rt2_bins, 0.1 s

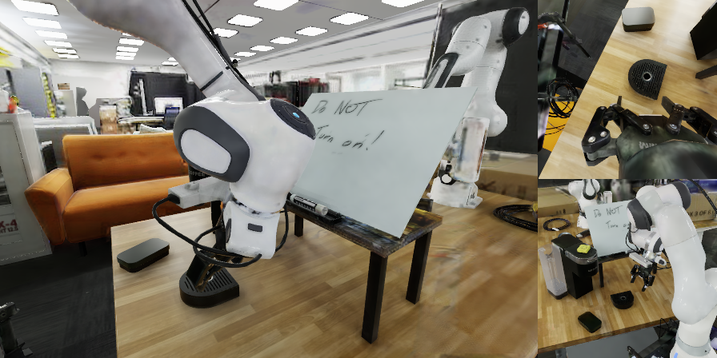R 472 -124 90, 0 48 -88, 100 3 1, 88. Camera 195 -475 405, 75 60 -28, 63 -78 0

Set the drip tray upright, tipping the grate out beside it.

0 130 128 126 131 128 128 0
